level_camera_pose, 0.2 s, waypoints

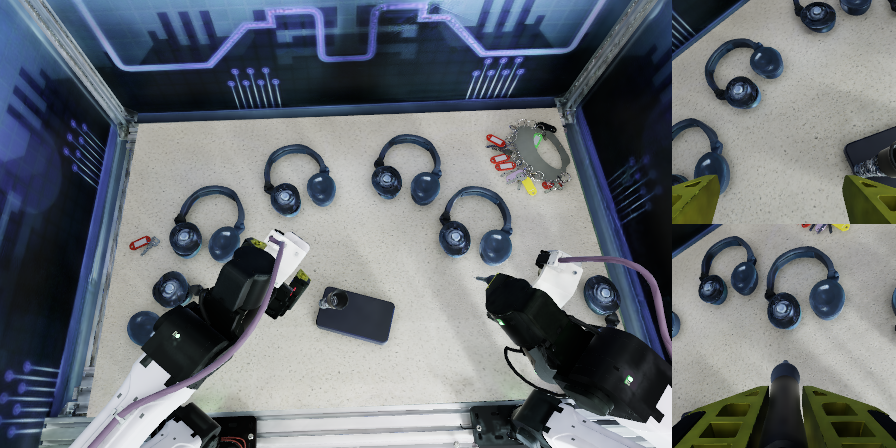R 262 660 179, 5 73 69, 89 28 -36, 16. L -104 682 229, 24 69 69, 81 25 -53, 68. Camera 917, -1 92 40, 100 1 0
R566665295505573569589528464016 L474670307524569569581525447068

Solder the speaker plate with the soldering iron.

R561666293506577563590524463000 L474670307524569569581525447069
